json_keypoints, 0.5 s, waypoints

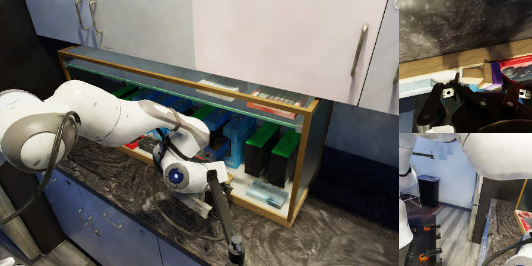R 526 -530 62, 68 -29 -67, 55 81 20, 88. Camera -252 -552 793, 83 8 -56, 6 -100 -6
{"arm": {"points": [444.8, -495.2, 142.5, 496.8, -574.0, 51.0, 555.9, -486.8, 72.7]}}

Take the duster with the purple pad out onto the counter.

{"arm": {"points": [443.7, -498.2, 143.6, 505.9, -560.0, 55.0, 543.1, -505.0, 68.7]}}
